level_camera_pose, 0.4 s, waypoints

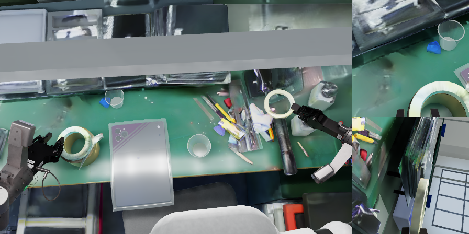R 317 933 285, -78 25 57, -25 -96 8, 10. L -324 959 207, 25 66 71, 94 -1 -33, 29. Camera 1089, 0 96 27, 100 0 0
R579733321422525557475404508010 L419740302525566571594499467029

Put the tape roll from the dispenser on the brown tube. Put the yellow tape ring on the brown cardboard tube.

R549729325426521564481402510000 L408733283536563569589500454030
